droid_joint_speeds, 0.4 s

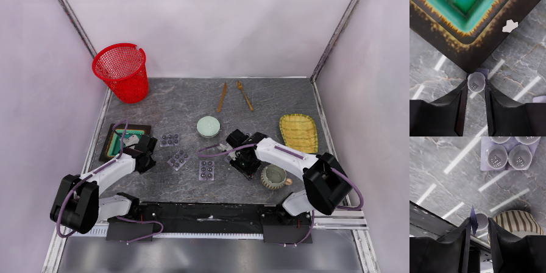R joints 41 83 51 -55 0 -8, 156 -170 60, 5 4 -100, 77 -64 1, 25. L joints -19 69 29 -33 -25 -53, 206 281 21, 38 31 -87, 62 -79 -1, 23. Camera -170 -23 956, 49 4 -87, 2 -100 -4

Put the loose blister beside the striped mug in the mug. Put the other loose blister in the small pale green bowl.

[-0.66, -0.89, -0.15, -0.16, 0.08, 0.41, 0.76, -0.38, -0.17, 0.48, -0.80, -0.04, -0.23, 0.79]
